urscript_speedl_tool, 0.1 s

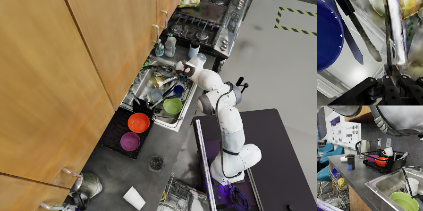R 163 1348 934, -34 93 14, -30 -25 92, 7. Camera 1445, 0 89 46, 100 0 0

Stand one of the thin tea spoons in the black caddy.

speedl(in_tool([-0.030, -0.016, -0.066, 0.04, -0.13, -0.05]), a=5)
rq_move(255)
